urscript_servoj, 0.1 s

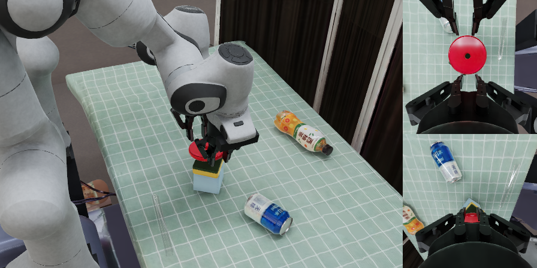R joints -6 -6 21 -152 23 147 39, 406 -119 150, 0 18 -98, -100 -3 0, 30. L joints 29 1 -58 -147 -20 151 32, 394 4 138, -2 -20 -98, -100 -2 2, 30. Camera 77 -880 901, 27 73 -63, 94 -35 0
servoj([-0.0967, -0.1099, 0.3681, -2.6527, 0.4050, 2.5578, 0.6833]) # right
rq_move(166) # right
servoj([0.4997, 0.0142, -1.0138, -2.5704, -0.3575, 2.6343, 0.5569]) # left
rq_move(165) # left

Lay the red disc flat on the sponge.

servoj([-0.0925, -0.0889, 0.3696, -2.6478, 0.4213, 2.5699, 0.6750]) # right
servoj([0.4956, 0.0294, -1.0138, -2.5422, -0.3041, 2.6337, 0.4981]) # left
rq_move(164) # left
